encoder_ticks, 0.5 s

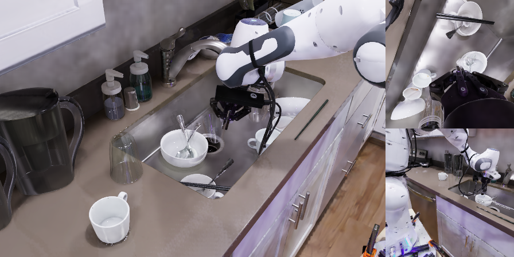R joints 1 18 -10 -114 15 137 32, 626 -70 1, 11 12 -99, 75 64 16, 5. Camera -15 687 768, 56 -54 -62, -69 -72 0
2058,2250,1938,751,2220,3606,2407,5

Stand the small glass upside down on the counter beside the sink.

2177,2029,2016,574,2128,3610,2680,0
